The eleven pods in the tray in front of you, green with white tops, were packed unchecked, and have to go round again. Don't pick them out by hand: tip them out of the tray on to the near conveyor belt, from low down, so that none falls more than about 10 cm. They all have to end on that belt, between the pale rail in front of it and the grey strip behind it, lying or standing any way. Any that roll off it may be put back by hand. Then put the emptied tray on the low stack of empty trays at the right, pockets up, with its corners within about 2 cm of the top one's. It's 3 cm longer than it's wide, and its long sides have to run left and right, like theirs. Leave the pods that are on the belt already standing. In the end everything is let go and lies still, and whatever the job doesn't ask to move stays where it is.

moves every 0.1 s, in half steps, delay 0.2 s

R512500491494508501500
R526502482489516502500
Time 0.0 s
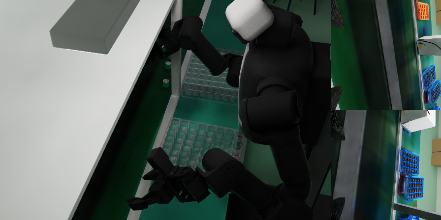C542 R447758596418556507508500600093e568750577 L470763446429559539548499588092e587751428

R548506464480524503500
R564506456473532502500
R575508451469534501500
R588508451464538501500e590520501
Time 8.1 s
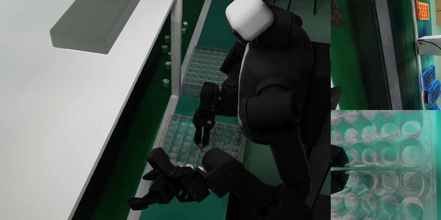C542 R532811535496599485597500476002e580744599 L470763446429559539548499588092e587751428

R426494514500460500498
R418494518500452503498e443454535
R420494519500442503498e434444538
R420490522502438504498
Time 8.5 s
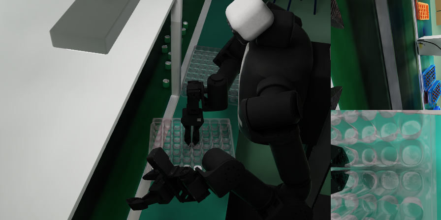C542 R520811535503599483600499508002e572739603 L470763446429559539548499588092e587751428

R423492519502438504498
R425490519508438506498
R427484517516438509498
R429458514523438520498e425436496
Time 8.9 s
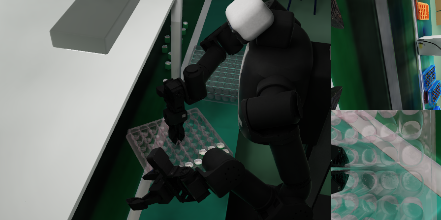C542 R507810538507599487588500548002e561729607 L470763446429559539548499588092e587751428

R429436514528436529498e433426502
R429426511527438538498
R434428508522442537498
R440432510519452537498
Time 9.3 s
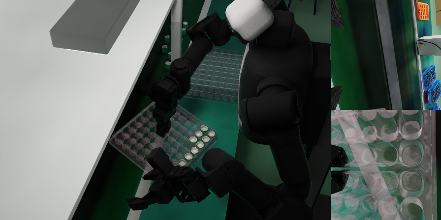C542 R492801541492600505556500583002e548718607 L470763446429559539548499588092e587751428

R436432512516464542498
R440438510511478541498e495460519
R444444508510488540498e496470512
R441446508511494541498
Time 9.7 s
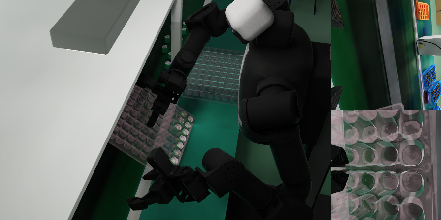C542 R477786543458590511526500596002e545710610 L470763446429559539548499588092e587751428

R444450508511498541498
R451458508510500540498
R459464504509498537498
R475480503507500528498
